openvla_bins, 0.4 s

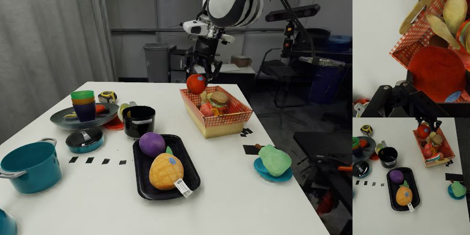R 81 -139 763, -17 80 57, 82 44 -38, 69. Camera 399, 0 -88 -48

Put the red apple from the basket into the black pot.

101 123 106 124 138 129 82
